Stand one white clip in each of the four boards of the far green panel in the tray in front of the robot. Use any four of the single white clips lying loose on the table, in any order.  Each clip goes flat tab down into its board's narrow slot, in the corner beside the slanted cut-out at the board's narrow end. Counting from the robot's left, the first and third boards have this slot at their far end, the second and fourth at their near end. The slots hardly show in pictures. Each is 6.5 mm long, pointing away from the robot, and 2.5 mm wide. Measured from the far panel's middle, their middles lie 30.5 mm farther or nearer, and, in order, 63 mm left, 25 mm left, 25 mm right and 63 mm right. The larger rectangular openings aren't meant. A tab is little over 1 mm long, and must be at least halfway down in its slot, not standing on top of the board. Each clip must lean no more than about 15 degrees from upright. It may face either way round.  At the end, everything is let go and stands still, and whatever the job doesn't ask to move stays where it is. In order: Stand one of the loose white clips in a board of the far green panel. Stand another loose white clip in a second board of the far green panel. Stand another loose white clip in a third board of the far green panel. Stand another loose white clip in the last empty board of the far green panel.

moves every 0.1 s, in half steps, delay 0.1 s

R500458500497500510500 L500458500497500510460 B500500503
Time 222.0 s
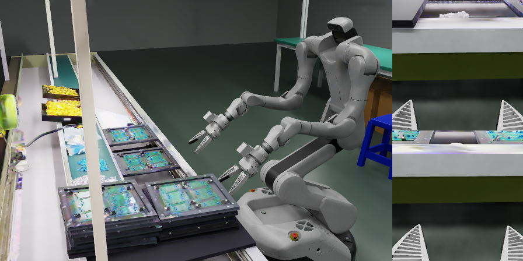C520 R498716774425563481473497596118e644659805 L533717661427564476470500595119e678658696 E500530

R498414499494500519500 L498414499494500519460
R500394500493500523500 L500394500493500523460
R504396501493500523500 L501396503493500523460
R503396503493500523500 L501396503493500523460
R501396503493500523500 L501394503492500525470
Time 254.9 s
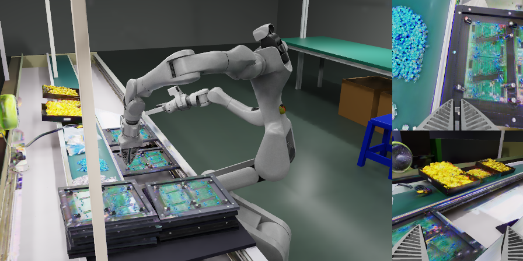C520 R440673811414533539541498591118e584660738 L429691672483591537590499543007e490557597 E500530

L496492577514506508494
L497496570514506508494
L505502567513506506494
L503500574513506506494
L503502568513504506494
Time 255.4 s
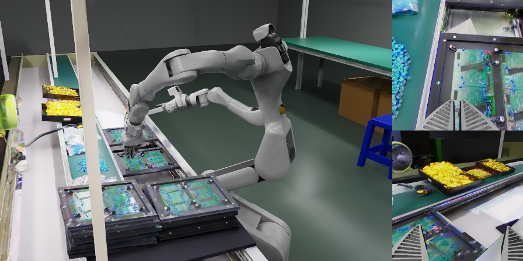C520 R440673811414533539541498591118e584660738 L428689689480585548592500539007e487558600 E500530

L503506557512504504494
L504504550510504505494e483504522
L501502542508502503494e485502521
L499500537508502503494
L499500530508502503494
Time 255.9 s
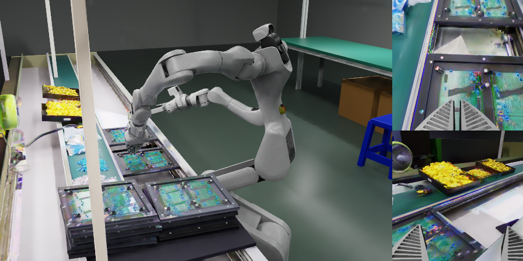C520 R440673811414533539541498591118e584660738 L429689701479580556593500536007e484560604 E500530

L497508520508502503494
L496508517508502503494
L499508513505502502494
L501506513505502502494
L499506513505502502494
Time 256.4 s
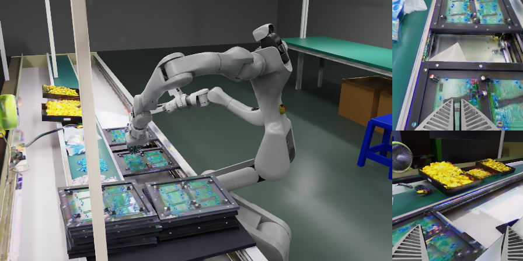C520 R440673811414533539541498591118e584660738 L429691704478577560594500534007e483563605 E500530

L498506511507502502494
L498506511507502502494
L499504509
L500502504
L498498505
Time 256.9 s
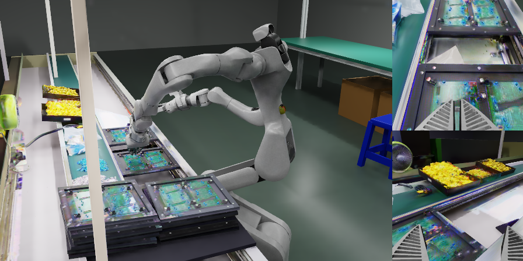C520 R440673811414533539541498591118e584660738 L429693705478575563594500533007e482565605 E500530

L497496503
L497496503
L497498503
L497498503
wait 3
L495506510515500505494
L491512521530500512494
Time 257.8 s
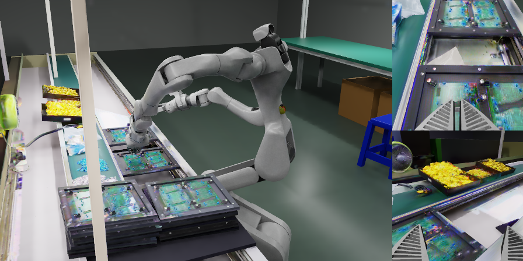C520 R440673811414533539541498591118e584660738 L428692707476571566594501533007e482569605 E500530

L495522519537500511494
L496526517536500510494
L500528511534500510494
L508530505534500510494
L511530502536502510494
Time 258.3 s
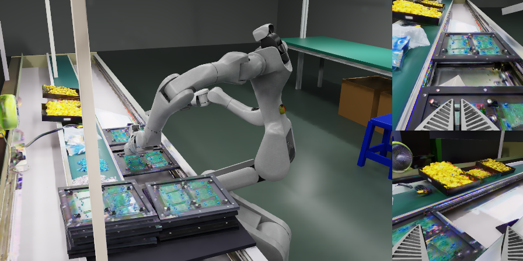C520 R440673811414533539541498591118e584660738 L424693712469542585594502533007e480587607 E500530

L511532502535502508494
L517534500519500504494
L521534498
L506516500
L498510501
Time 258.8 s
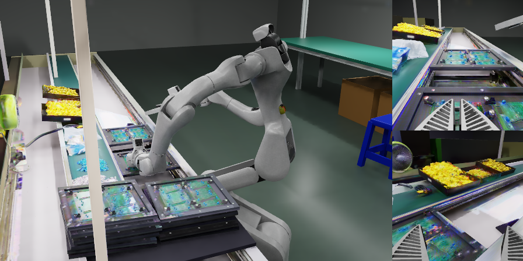C520 R440673811414533539541498591118e584660738 L426698712468528591595501533007e480604613 E500530

L498504501
hold
L498500501500500500514
L498500501500500500511
L498500501500500500509
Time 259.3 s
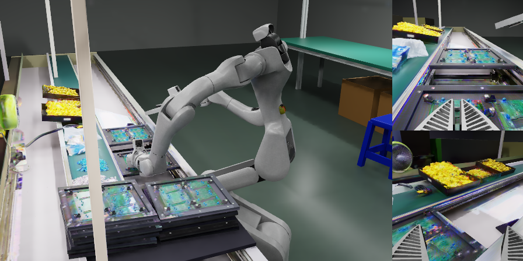C520 R440673811414533539541498591118e584660738 L426698712468528591594501533016e480603613 E500530

hold
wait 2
L498496501487500494500
L499492503472500489500
L494490500466500490500
L492490501466500490500
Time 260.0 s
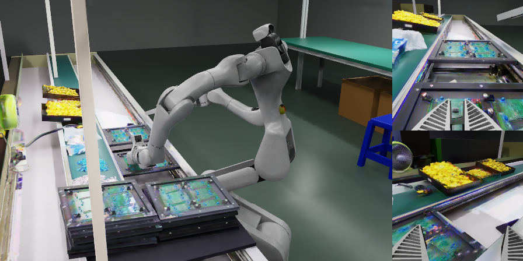C520 R440673811414533539541498591118e584660738 L426698713471543586595500532017e479592611 E500530

L489490500466500490500
L489492500466500490500
L490492502466498490500
L493492505466500490500
L495494504464502490500
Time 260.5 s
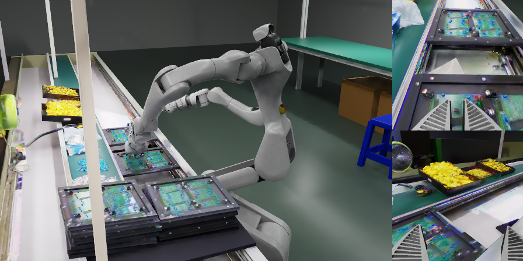C520 R440673811414533539541498591118e584660738 L426698713477569569594499533017e477573613 E500530

L494496502464502490500
L496496506464502490500
L494498502464502490500
L494498500479502495500
L497500499494502500500
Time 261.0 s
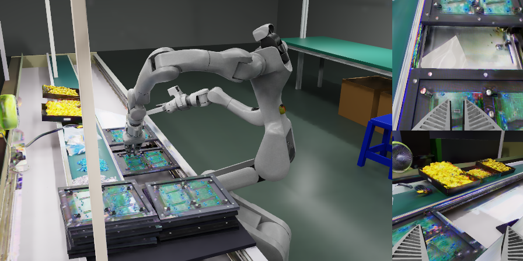C520 R440673811414533539541498591118e584660738 L425698714484586548595499533017e474561626 E500530

L500502496
L500502496e499494509
L499502496e499494509
L497496503
hold
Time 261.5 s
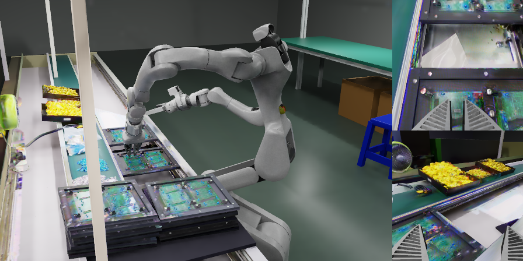C520 R440673811414533539541498591118e584660738 L425698714484586548595500532017e474559628 E500530

L500504496
L500504496
L500504496
L500500500
hold
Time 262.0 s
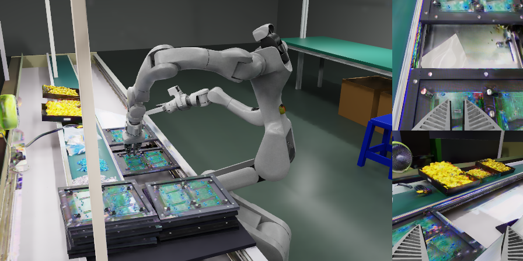C520 R440673811414533539541498591118e584660738 L425698714484586548595500532017e474559628 E500530

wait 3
L500502500
L500504500497500499500
L501504502
L500504500
hold
hold
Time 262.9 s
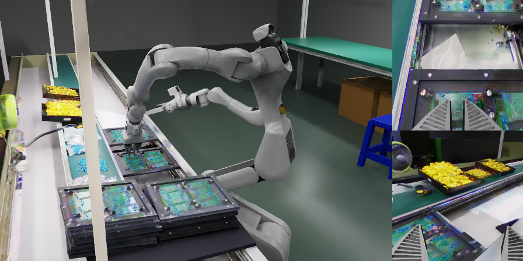C520 R440673811414533539541498591118e584660738 L425698714484587547595500532017e473559629 E500530

L500502500500500500483
L500502500500500500483
hold
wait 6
L503490501
L503480503
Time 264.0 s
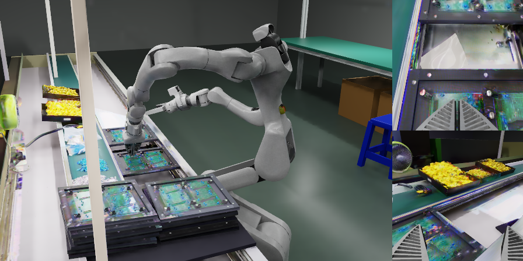C520 R440673811414533539541498591118e584660738 L425698714484587547595500532003e474559628 E500530

L509478505505500502497
L512480508513500506497
L516488509524500508497
L516490509532498509497
L520496507533498508497
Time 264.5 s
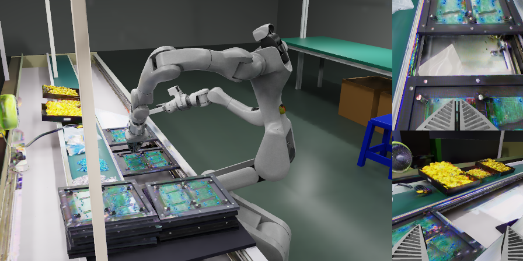C520 R440673811414533539541498591118e584660738 L428694716480578559595501532003e476561620 E500530

L522498506532498509497
L516500502519498505497
L513506501508498499497
L509506505
L509508505
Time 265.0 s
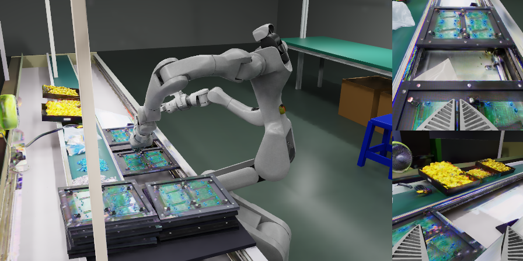C520 R440673811414533539541498591118e584660738 L432695717476569569594500533003e478569611 E500530

L504506505
L502506506
L500506504
L500508504
L500504504
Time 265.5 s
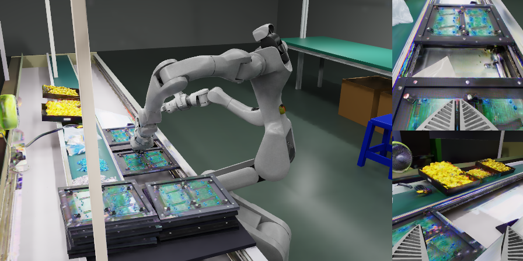C520 R440673811414533539541498591118e584660738 L432697717476569569594499533003e477570611 E500530

hold
L499498503
L499496503
hold
hold
L501500502
L501500504500498500497
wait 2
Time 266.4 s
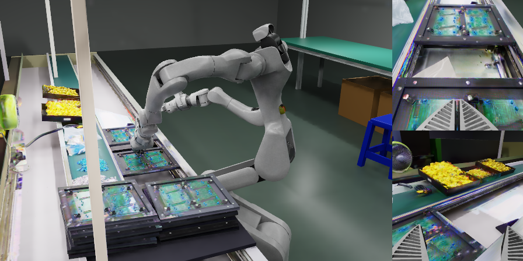C520 R440673811414533539541498591118e584660738 L432697717476568569594500533003e477571612 E500530

L500504500
L500504500
L502504499
L502504499
L500504500
hold
L498502501
L500504500
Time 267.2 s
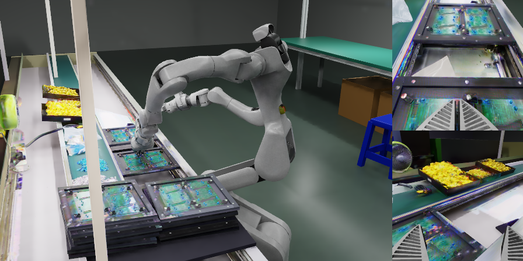C520 R440673811414533539541498591118e584660738 L432698717476568569594500533003e477571612 E500530

hold
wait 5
L499496498
L499490498
L500488500
L502492499
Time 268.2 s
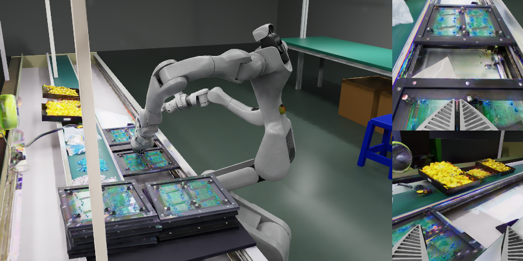C520 R440673811414533539541498591118e584660738 L432696718475568569594500534003e477571612 E500530

hold
L501502497
L501504497
L501504497
L501504497
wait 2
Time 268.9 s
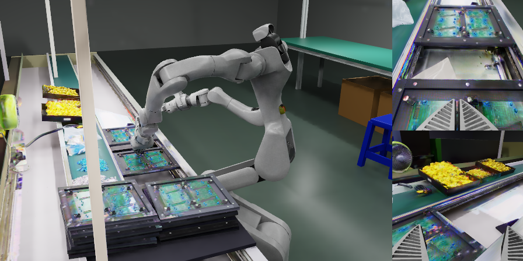C520 R440673811414533539541498591118e584660738 L432696718476568569594500534003e477570612 E500530

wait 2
L502504499
L501506497
L499504498
L500502500
hold
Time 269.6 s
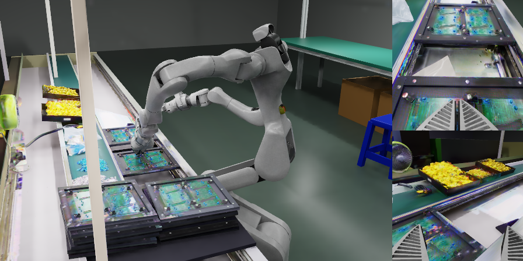C520 R440673811414533539541498591118e584660738 L432697717476568569594499534003e477571612 E500530

L501502502
hold
L498502501
hold
hold
L499502503
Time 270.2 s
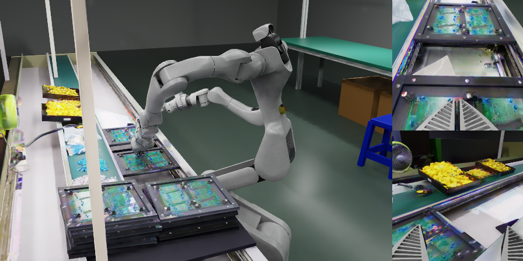C520 R440673811414533539541498591118e584660738 L433698717476568569594499534003e477571612 E500530

hold
L498502501
L498504501
hold
hold
hold
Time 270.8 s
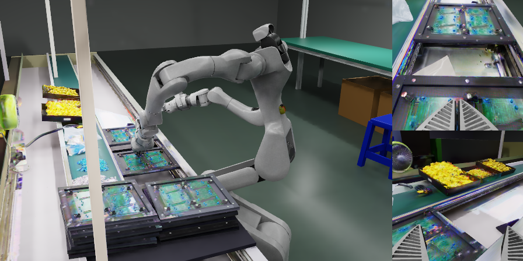C520 R439673811414533539540498591118e584660738 L432698717476568569594499534003e477571612 E500530

hold
L499502498498500501514
L499502498498500501509
L499502498500500500507
hold
L504500500
L504500500
L503494501484500493500
L503486503470500488500
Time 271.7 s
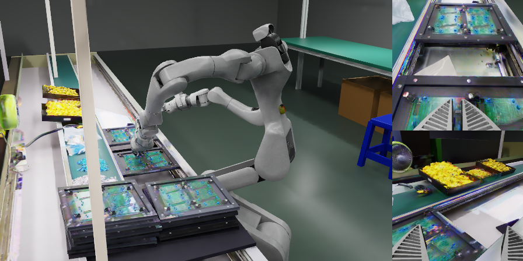C520 R439673811414533539540498591118e584660738 L432698717476571566594499535011e477568615 E500530

L503472501461502487500
L500462500461504489500
L495466491477504496500
L496478484494502500500
L501488480
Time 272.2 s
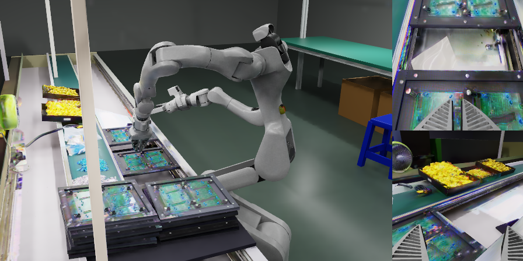C520 R440673811414533539541498591118e584660738 L433694714483586547594500533011e476556624 E500530

L500488485
L500488489
L501492491
L500492494
L500492494
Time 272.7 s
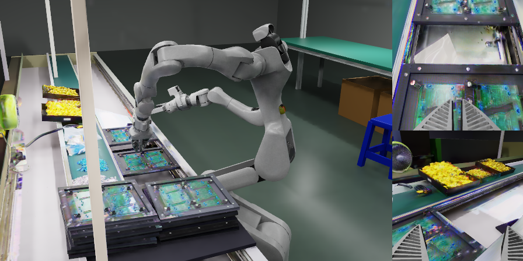C520 R440673811414533539541498591118e584660738 L434692711483586548594500534011e477555620 E500530

L499492492
L501494491
L499494496
L498496501
L499496503
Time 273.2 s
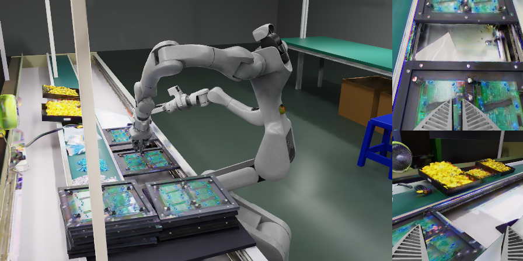C520 R440673811414533539541498591118e584660738 L434691709483586548594500534011e478554619 E500530

L499496503
L498496501
L496496501
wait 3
L496492489495494498500
L491482476490486497500
L480484454490484497500
L477492440490486497500
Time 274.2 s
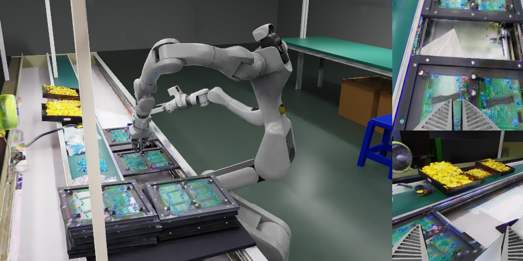C520 R440673811414533539541498591118e584660738 L433689705482589542592500540011e479552618 E500530

L481500445492488497500
L480498448495488498500
L477498436494486496500
L478498438492488497500
L478498438492488497500
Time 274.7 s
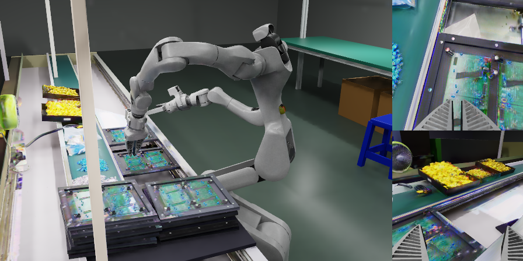C520 R440673811414533539541498591118e584660738 L428689690481592534587500549011e482550614 E500530

L478500433494486496500
L478498438494488496500
L479498440494488496500
L478498433493486494500
L480500437494488496500
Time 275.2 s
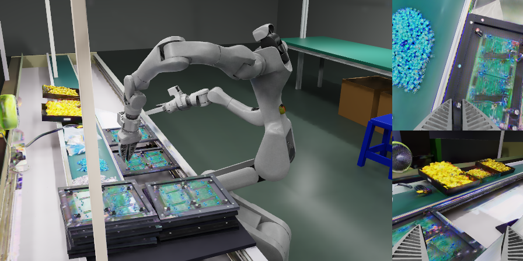C520 R440673811414533539541498591118e584660738 L423690673481595527581500558011e484549611 E500530

L478498438494488496500
L477500432493488494500
L479500435494488496500
L479500435494488496500e503510486
L477500432493486494500e502512489
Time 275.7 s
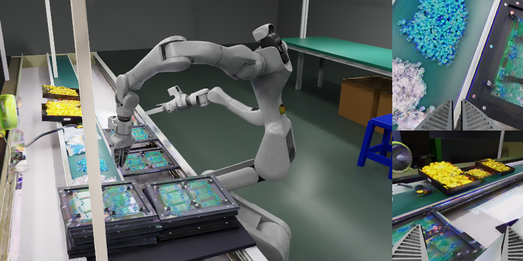C520 R440673811414533539541498591118e584660738 L418689658482596520575500566011e484549609 E500530

L482504436495488493500
L483506434495488493500
L481504430493486494500
L483504434493488494500
L482504438493488494500
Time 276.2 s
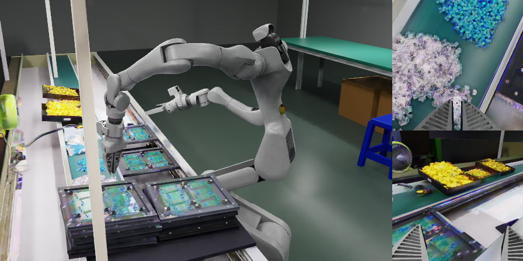C520 R440673811414533539541498591118e584660738 L413689642486598514567499574011e484551609 E500530

L482504438493488494500
L486504443493490494500
L492504464496494495500
L494510474495492493500
L494514474494488491500
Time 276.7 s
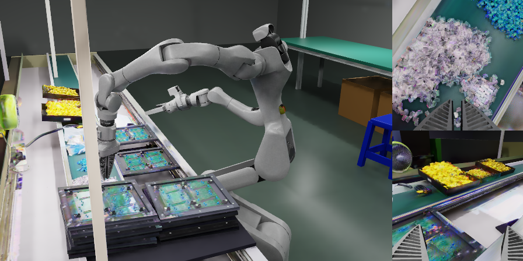C520 R440673811414533539541498591118e584660738 L409690630489599509561499579011e482552612 E500530

L495512483495490493500e484518519
L499518492e490516508
L504524494
L503522497
L498512501
